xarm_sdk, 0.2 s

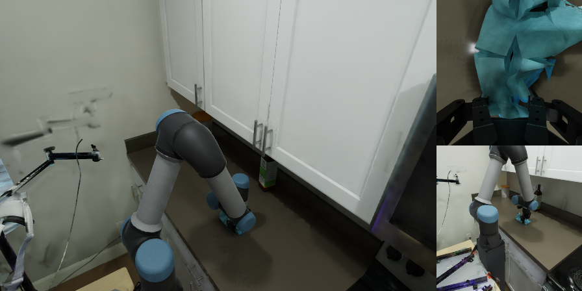R 450 122 21, 0 0 -100, 100 9 0, 39. Camera -162 -565 1054, 50 69 -53, 81 -58 0
arm.set_servo_cartesian([449.8, 122.1, 21.4, 179.8, -0.1, 95.0])
arm.set_gripper_position(387)

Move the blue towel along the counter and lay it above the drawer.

arm.set_servo_cartesian([447.4, 122.4, 27.1, 179.8, -0.1, 95.0])
arm.set_gripper_position(0)
